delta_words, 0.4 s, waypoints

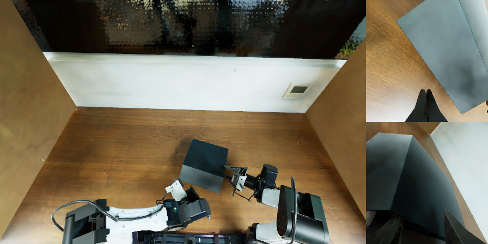R 214 789 331, -84 19 51, 27 -66 70, 42. L 48 797 237, 24 68 69, 68 -63 39, 0. Camera 901, 1 78 62, 100 -2 0

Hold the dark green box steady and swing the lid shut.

R right 15 up 13 near 13 tipaway 7 ccw 3 tipright 2 close 1 L left 5 down 2 tipaway 1
